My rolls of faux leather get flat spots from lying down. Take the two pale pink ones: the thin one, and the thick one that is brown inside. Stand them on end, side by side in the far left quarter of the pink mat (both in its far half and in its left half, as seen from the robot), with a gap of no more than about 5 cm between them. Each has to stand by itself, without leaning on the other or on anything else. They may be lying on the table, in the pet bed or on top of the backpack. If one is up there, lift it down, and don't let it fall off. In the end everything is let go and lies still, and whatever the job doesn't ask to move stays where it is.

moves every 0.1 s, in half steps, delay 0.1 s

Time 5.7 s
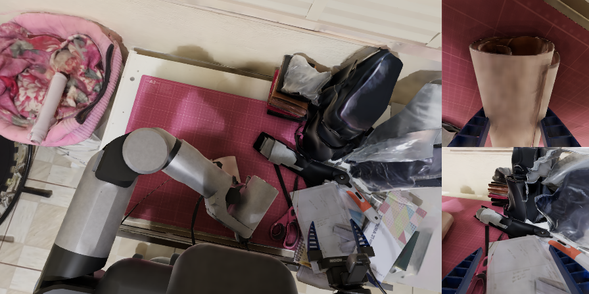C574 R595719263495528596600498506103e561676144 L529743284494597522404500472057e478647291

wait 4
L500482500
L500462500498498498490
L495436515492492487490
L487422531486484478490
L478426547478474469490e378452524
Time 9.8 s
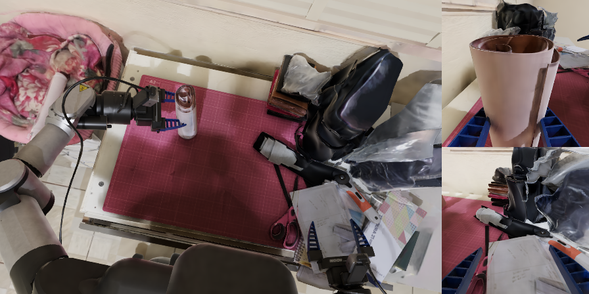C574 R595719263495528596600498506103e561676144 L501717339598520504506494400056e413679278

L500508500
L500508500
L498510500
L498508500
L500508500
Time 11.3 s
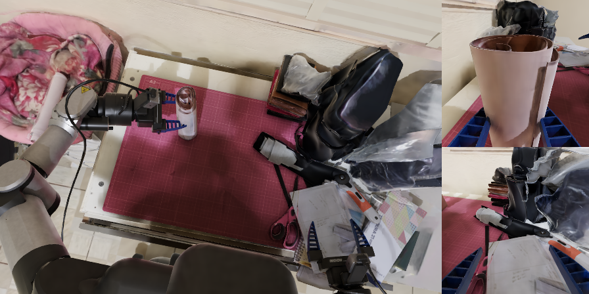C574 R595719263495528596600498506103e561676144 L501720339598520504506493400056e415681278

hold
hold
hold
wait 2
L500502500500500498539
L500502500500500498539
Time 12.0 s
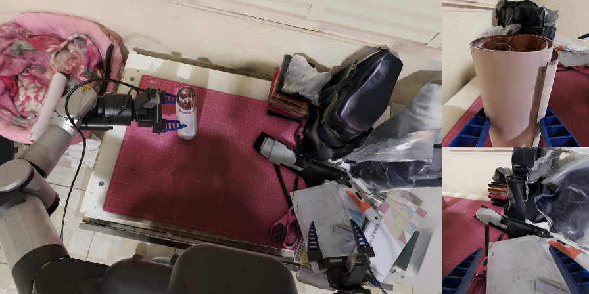C574 R595719263495528596600498506103e561676144 L501720339598520504505493400061e415681278

L500502500500500500533
L500500502500500500513
L500500500
hold
hold
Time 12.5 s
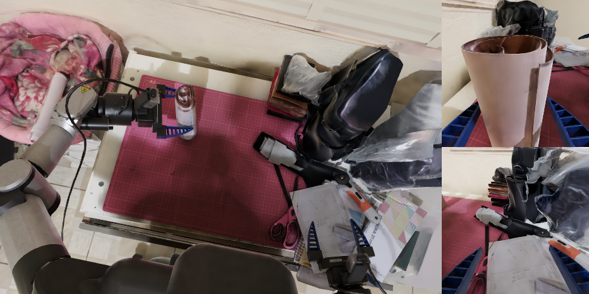C574 R595719263495528596600498506103e561676144 L501720339598520504505493400094e415681278

hold
L482496499
L465494498
L435488501
L419484500
L419486502
L433488500
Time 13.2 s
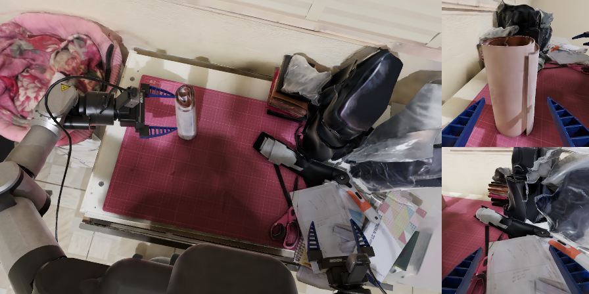C574 R595719263495528596600498506103e561676144 L486717338598520503505493400094e411679276

L464494500
L486498502
hold
hold
L488498500509502505500
L476498500516504509500
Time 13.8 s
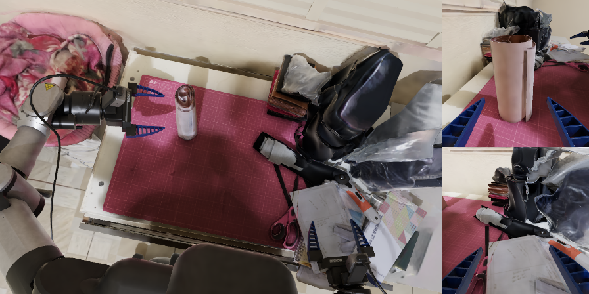C574 R595719263495528596600498506103e561676144 L481717338598521504505496400094e408676276

L455496500524510518500
L445496500530514523500
L432492504537516528500
L427494501540518529500
L423492501540520531500
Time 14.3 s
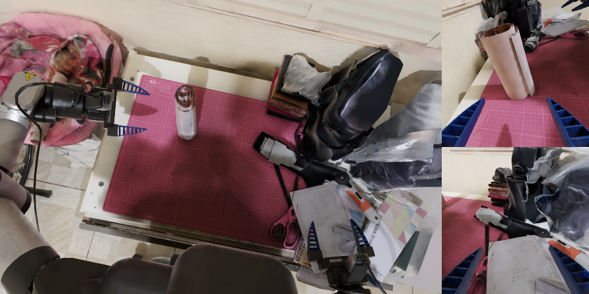C574 R595719263495528596600498506103e561676144 L466716338592540501490524404094e404668275

L425492501538522532500
L425490501536524532500
L423492501536524532500
L423492501536524532500
L425492499534526533500
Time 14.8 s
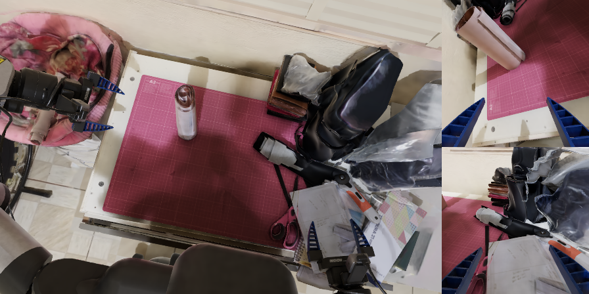C574 R595719263495528596600498506103e561676144 L446714338576565500460548422094e400658274

L425492499533528535495
L423494501531530535495
L425494501530530533495
L425496501528530534500
L423496500527530536500
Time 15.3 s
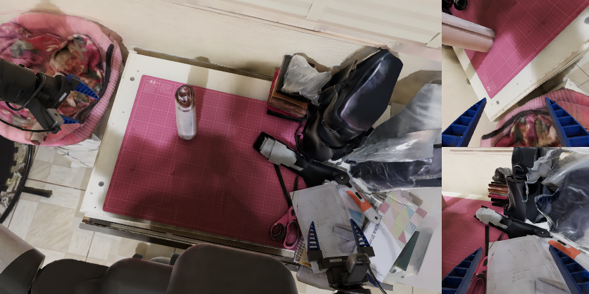C574 R595719263495528596600498506103e561676144 L426713338554584504427549452088e396649271

L423498501525532538500
L423500501523532539494
L425500501523532537494
L423504501519534539495
L421508500517532540500
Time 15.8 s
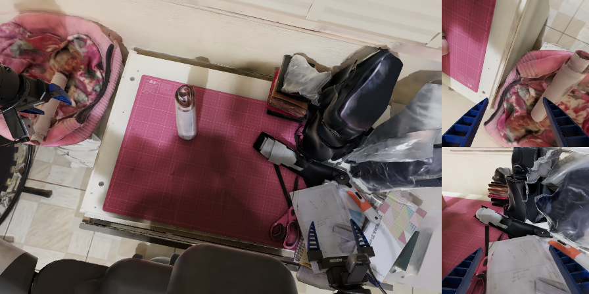C574 R595719263495528596600498506103e561676144 L406713339524596512404525486082e393642266

L435510501514528534500
L441514498510524531500
L457518499506520523500
L467516500505514517500
L484510499502506510500
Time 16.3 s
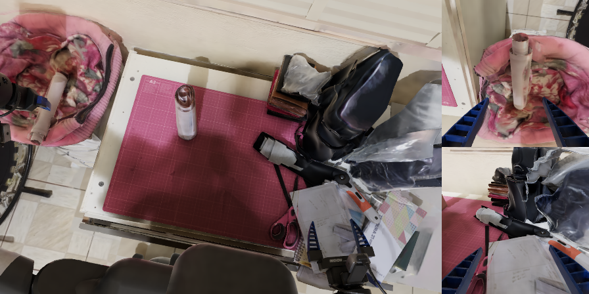C574 R595719263495528596600498506103e561676144 L393716340504598518400502508081e391639262

L494504499
hold
hold
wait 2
L502512514500500500494
L505522530502500500494
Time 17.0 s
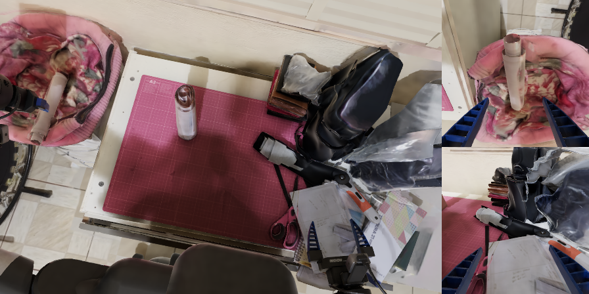C574 R595719263495528596600498506103e561676144 L392717341502598518400500508079e391641263

L510544531502500500493
L507562527
L503574518
L500576512
L499564508
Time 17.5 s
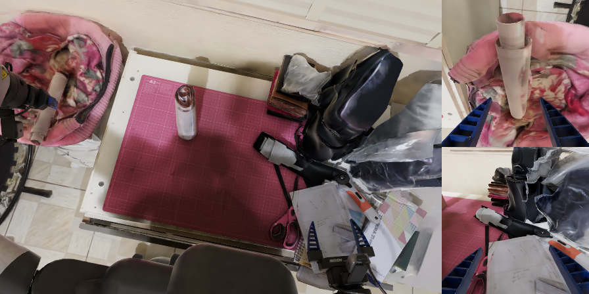C574 R595719263495528596600498506103e561676144 L394732347502598520400500509073e395649269

L501550506
L499532506
L500522502
L500510500500500500460
L498504500500500500460
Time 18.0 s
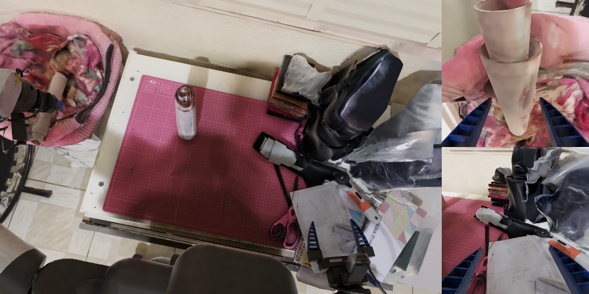C574 R595719263495528596600498506103e561676144 L394740349502598519400500509066e397654272

L498502500500500500460
L500502500500500500460
L502502500500500500464
L502500500500500500464
L500500500500500500465
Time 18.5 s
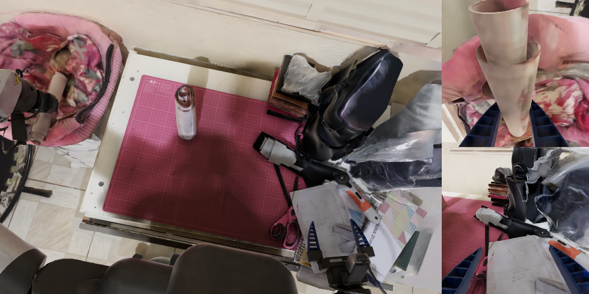C574 R595719263495528596600498506103e561676144 L394740349502598519400500508037e397653272

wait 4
L500482500
L502464500
L511434502499496494490
L521414502500490490490
L543400504498478480490
L563398501495470470490
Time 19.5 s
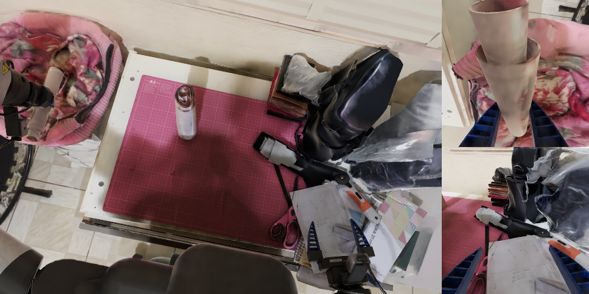C574 R595719263495528596600498506103e561676144 L398725347508598517400508499037e396648271

L574410503494466467490
L571424502494462467490
L575442499490464465490
L577450499486466466490
L577458500484464466490
